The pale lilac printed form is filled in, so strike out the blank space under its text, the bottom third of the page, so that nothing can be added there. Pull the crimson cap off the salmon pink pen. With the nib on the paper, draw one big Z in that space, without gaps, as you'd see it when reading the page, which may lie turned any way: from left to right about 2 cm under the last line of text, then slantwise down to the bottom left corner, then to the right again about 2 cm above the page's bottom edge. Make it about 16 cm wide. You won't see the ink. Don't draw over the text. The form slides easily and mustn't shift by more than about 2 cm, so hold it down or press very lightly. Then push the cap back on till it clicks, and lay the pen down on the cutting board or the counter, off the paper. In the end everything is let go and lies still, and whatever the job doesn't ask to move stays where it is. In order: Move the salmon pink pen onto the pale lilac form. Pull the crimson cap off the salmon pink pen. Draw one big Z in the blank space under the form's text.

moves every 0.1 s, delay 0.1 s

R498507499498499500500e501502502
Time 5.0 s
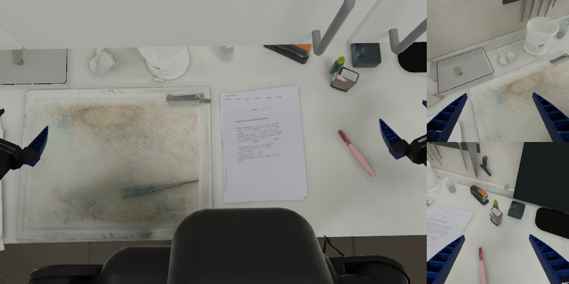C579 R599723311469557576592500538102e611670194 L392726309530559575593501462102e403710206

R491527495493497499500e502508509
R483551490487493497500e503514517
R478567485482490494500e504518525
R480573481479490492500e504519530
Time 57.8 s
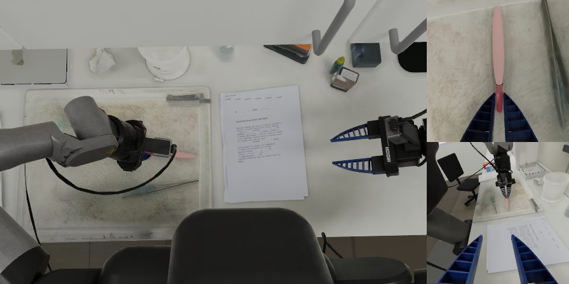C579 R559718289408539496503518598046e619651239 L453774299525597497490500400011e394663272

L499504499e498507497
L499504499e497507496
L500504499
L499503499
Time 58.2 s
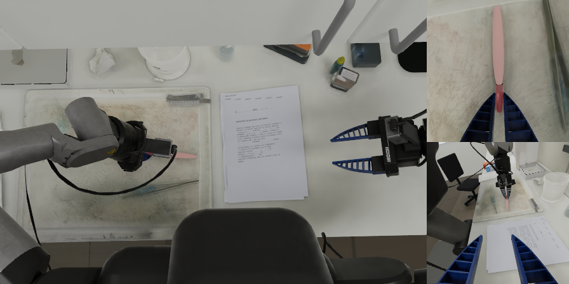C579 R559718289408539496503518598046e619651239 L453775299525597497490500400011e394665272

L500503499
L499503500
L500504500
L500500500
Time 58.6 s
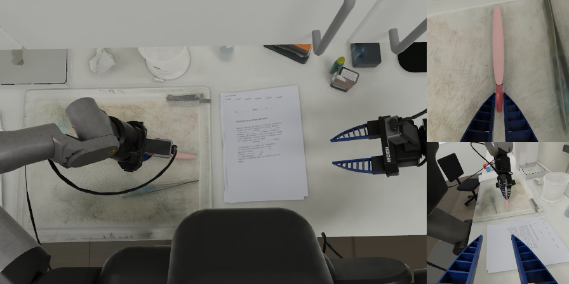C579 R559718289408539496503518598046e619651239 L453776299525597497490500400012e394665272

L500500500
L500499500
hold
L499499500500500500522
L500499500500500500522
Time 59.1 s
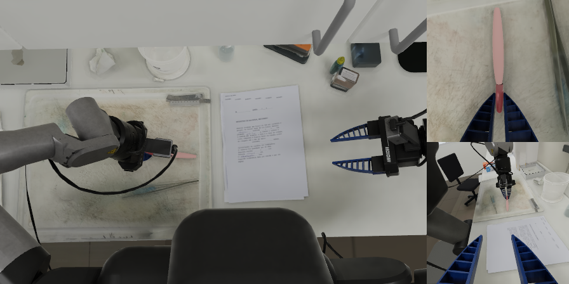C579 R559718289408539496503518598046e619651239 L453776299525597497490500400015e394665272

L500489500500500500517
L500480500
L494465497
L488455493
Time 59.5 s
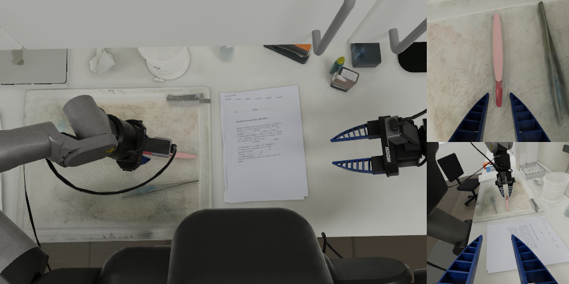C579 R559718289408539496503518598046e619651239 L452768297525597497490499401032e391660269

L481450489
L477450486
L484471491
L495491498
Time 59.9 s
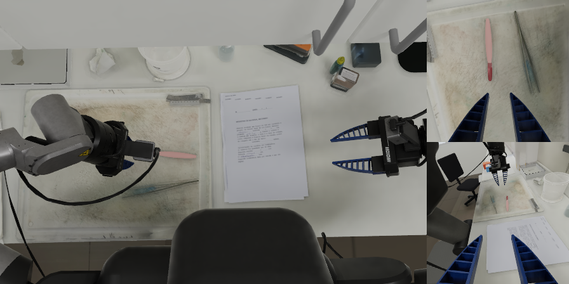C579 R559718289408539496503518598046e619651239 L444751293525597497490500400032e384649261

hold
hold
hold
hold
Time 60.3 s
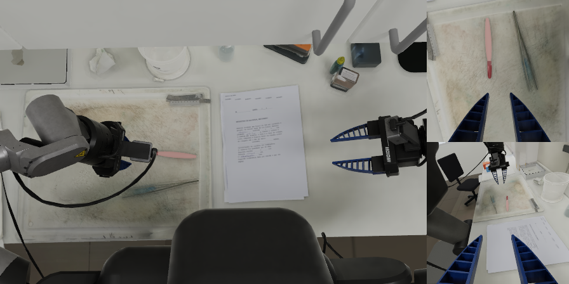C579 R559718289408539496503518598046e619651239 L445751293525597497490500401032e384648260

hold
hold
hold
hold
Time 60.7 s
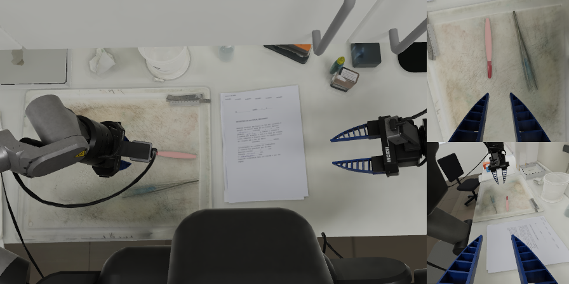C579 R559718289408539496503518598046e619651239 L445751293525597497490500400032e384648260

hold
hold
hold
hold
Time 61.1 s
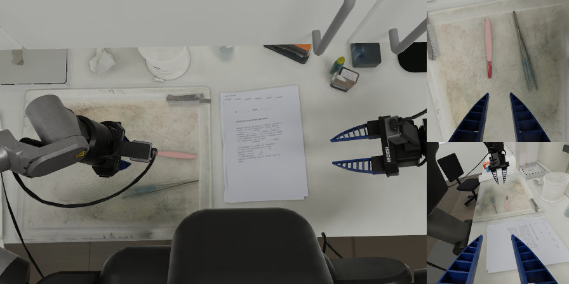C579 R559718289408539496503518598046e619651239 L445751293525597497490500400032e384648260

hold
hold
hold
hold
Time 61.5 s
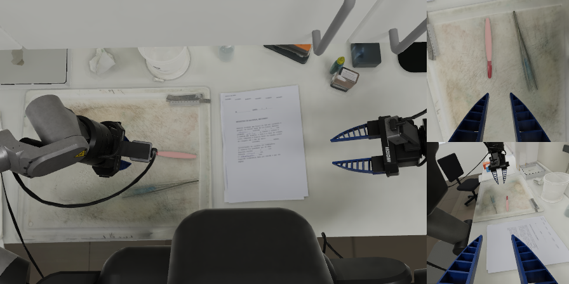C579 R559718289408539496503518598046e619651239 L445751293525597497490500400032e384648260

done
